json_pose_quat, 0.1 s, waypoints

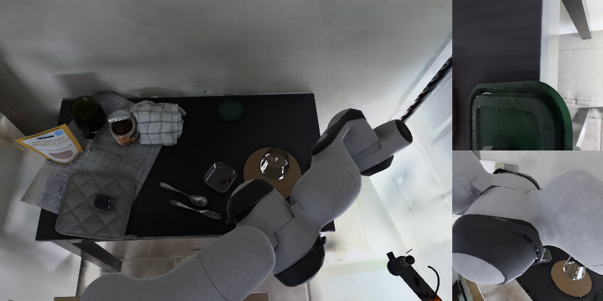R 484 -494 21, -2 47 -88, 6 -88 -47, 26. Camera 13 -170 1126, 44 0 -90, 0 -100 0
{"arm": {"position": [0.484, -0.494, 0.021], "rotation": [0.240, -0.970, -0.031, 0.001], "gripper": 0.026}}

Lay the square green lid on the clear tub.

{"arm": {"position": [0.478, -0.492, 0.040], "rotation": [0.235, -0.972, -0.026, 0.010], "gripper": 0.019}}
